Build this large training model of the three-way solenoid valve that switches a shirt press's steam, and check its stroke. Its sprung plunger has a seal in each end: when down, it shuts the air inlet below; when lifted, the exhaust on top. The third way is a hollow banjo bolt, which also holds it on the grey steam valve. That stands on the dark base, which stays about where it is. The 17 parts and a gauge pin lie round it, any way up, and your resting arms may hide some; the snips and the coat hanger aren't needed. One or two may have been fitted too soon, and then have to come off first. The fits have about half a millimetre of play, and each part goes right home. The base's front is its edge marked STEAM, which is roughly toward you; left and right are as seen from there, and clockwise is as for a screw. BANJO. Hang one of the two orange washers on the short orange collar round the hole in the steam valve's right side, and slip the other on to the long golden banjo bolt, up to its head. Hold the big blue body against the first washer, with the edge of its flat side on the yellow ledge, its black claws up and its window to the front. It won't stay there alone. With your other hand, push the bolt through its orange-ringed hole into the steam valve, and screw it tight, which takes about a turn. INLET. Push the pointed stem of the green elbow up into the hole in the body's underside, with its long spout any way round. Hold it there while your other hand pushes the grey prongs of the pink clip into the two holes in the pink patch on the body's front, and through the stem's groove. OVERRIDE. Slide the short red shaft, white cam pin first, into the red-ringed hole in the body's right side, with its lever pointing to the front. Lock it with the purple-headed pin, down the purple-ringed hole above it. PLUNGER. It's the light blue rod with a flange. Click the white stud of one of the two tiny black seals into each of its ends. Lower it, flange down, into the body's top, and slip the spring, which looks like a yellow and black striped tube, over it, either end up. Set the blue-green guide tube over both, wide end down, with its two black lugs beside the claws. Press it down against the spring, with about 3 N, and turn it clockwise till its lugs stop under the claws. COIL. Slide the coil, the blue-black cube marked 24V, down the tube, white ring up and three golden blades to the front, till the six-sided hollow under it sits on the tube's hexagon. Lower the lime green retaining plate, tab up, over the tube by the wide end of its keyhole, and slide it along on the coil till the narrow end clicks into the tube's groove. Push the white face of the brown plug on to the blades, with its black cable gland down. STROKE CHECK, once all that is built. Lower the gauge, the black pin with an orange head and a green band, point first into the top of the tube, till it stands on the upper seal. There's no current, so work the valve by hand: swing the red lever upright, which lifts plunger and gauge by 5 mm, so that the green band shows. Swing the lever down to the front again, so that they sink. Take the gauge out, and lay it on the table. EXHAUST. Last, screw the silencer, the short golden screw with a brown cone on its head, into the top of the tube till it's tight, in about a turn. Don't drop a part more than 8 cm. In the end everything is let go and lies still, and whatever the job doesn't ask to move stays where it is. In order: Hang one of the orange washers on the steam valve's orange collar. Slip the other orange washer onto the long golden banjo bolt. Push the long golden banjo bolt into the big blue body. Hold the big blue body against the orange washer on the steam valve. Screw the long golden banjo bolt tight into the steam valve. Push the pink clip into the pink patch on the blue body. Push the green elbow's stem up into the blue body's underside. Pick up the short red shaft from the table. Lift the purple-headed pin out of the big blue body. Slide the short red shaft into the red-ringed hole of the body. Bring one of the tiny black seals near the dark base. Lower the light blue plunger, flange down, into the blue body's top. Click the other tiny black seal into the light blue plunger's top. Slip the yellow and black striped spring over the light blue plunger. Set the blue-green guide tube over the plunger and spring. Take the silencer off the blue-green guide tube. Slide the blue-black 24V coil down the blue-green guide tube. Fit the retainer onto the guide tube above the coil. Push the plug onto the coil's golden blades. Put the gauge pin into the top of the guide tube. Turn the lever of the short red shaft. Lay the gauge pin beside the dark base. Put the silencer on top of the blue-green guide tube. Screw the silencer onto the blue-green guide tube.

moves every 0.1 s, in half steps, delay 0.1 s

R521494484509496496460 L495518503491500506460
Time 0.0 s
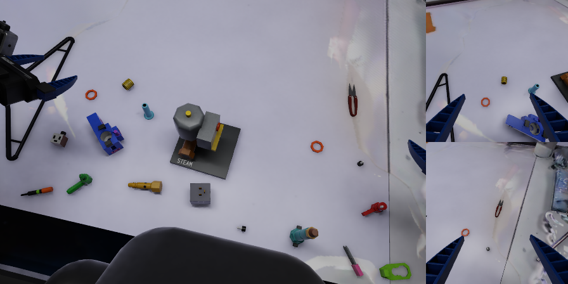C569 R613637300485559579599502517102e608601180 L412640346546558567584497445102e378631243

R542490470516492492460 L489538505485500512460
R544496470518494491462 L486554510485500512461e481460507
R534500479520494489481 L485566512486500510480e483462505
R526502483519492487492 L480576509484500510492
R501520502511498485500 L485572512486500510500
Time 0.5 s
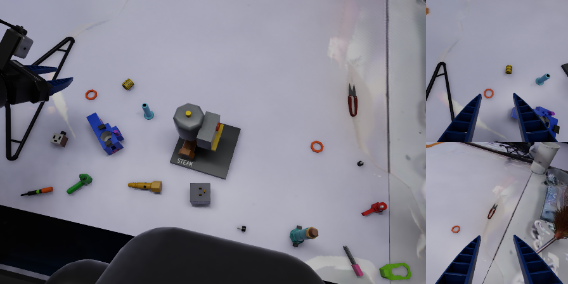C569 R621636294484548587596486525050e605610175 L408654348540570559584498445049e376626246

R476536521504502482500 L488568516488500509500
R455548524501500481500 L488568516488500509500
R451550525492502486500 L491552515491500506500e503488520
R445550527484502488500 L497536511493500506500e500488516
R444544531483500484500 L496532507493500506500
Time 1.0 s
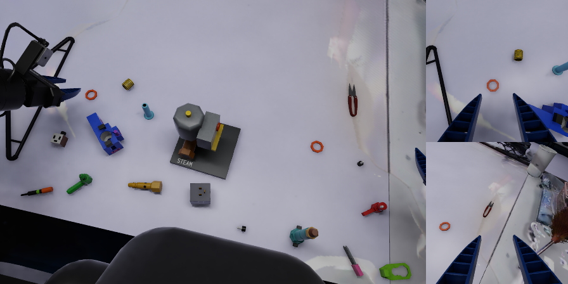C569 R614647301496552585594472521049e605611176 L406669352535578552584499446049e377625251

R458530519489498490500 L500522506
R458528521488498493500 L500522506497500503500
R457538526479502491500 L498530509495500503500
R442540532477498490500 L499534511495500503500
R462522522488498493500 L500520506
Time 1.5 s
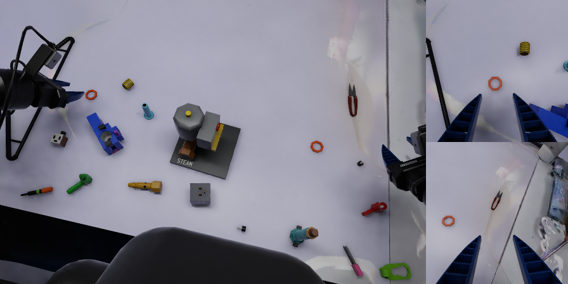C569 R603657307502565576591468525049e609605188 L405676353532581549584499446049e379626254

R462524520486498495500 L502514506497500503500
R457538524476500496500 L502516508
R454532529476498494500 L504516507497500503500
R454532531477496498500 L503518505
R448540530471496501500 L504520507497500503500
